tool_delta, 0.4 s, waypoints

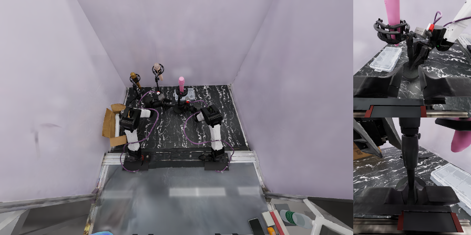R 3 898 639, -88 -1 47, 47 0 88, 16. L -58 818 618, 96 -2 27, 27 4 -96, 48. Camera 977, -2 87 50, 100 2 0

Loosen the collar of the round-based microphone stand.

R451497494498493506484 L484496504501497494499
